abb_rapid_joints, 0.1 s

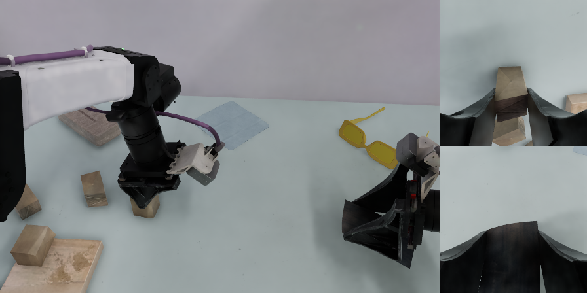R joints -6 95 41 6 -69 -45, 338 -189 97, 33 91 -26, 94 -35 -1, 61. L joints -21 131 109 -68 13 80, 409 149 48, -7 -21 -97, -98 19 3, 35. Camera -34 7 565, 75 3 -67, 5 -100 1
T_ROB_R: MoveAbsJ [-6.2,95.2,41.4,6.4,-69.4,-44.6], vmax, fine, tool0;
T_ROB_R: g_MoveTo 60.5;
T_ROB_L: MoveAbsJ [-21.0,131.1,109.2,-67.9,12.7,80.1], vmax, fine, tool0;
T_ROB_L: g_MoveTo 35.3;

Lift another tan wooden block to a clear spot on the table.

T_ROB_R: g_MoveTo 42.9;
T_ROB_L: MoveAbsJ [-21.0,130.4,110.3,-69.5,12.8,79.0], vmax, fine, tool0;
T_ROB_L: g_MoveTo 0.0;
